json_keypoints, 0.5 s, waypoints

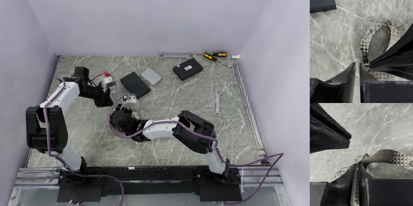R 290 171 84, 83 42 -36, 23 -85 -47, 3. L 326 189 117, 18 -75 -63, -90 -38 21, 7. Camera -175 7 957, 51 -3 -86, -1 -100 3
{"right": {"points": [190.3, 120.6, 127.3, 287.1, 181.3, 89.0, 292.5, 161.3, 78.0]}, "left": {"points": [304.5, 279.0, 192.6, 313.3, 183.4, 119.3, 338.1, 194.0, 113.7]}}

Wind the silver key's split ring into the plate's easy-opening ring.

{"right": {"points": [184.1, 127.4, 132.0, 280.5, 184.8, 88.4, 288.9, 166.7, 87.7]}, "left": {"points": [321.0, 245.7, 218.9, 314.0, 181.7, 116.6, 339.0, 194.5, 110.9]}}
